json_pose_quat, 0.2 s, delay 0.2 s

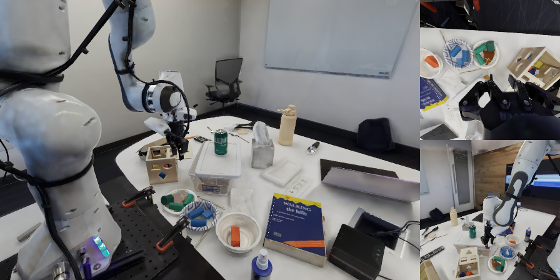R 401 177 201, -2 0 -100, 5 100 0, 48. Camera -20 -459 646, 62 64 -45, 71 -70 -2
{"arm": {"position": [0.401, 0.177, 0.201], "rotation": [0.008, -0.027, -1.000, 0.000], "gripper": 0.048}}

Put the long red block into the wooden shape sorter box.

{"arm": {"position": [0.398, 0.108, 0.202], "rotation": [0.000, 0.107, -0.994, -0.002]}}
